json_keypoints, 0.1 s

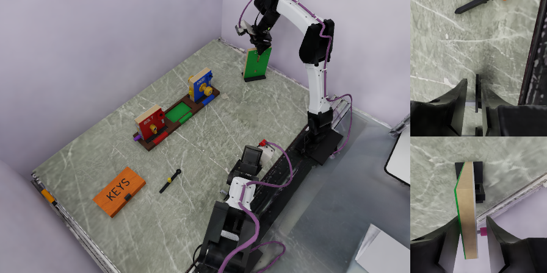R 418 -440 162, 25 25 -94, 81 -59 6, 36. L 123 32 44, 25 -62 -74, -97 -12 -23, 20. Camera -47 446 939, 36 -41 -84, -75 -67 0
{"right": {"points": [388.3, -470.2, 273.8, 395.6, -423.4, 159.9, 441.1, -456.7, 163.2]}, "left": {"points": [92.3, 106.8, 133.0, 103.3, 29.6, 39.5, 142.0, 34.6, 48.6]}}

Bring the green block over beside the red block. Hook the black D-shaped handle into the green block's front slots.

{"right": {"points": [390.7, -469.7, 263.0, 393.4, -418.5, 151.0, 439.0, -450.6, 151.3]}, "left": {"points": [92.2, 109.2, 119.7, 101.6, 33.6, 24.9, 140.1, 37.9, 33.6]}}
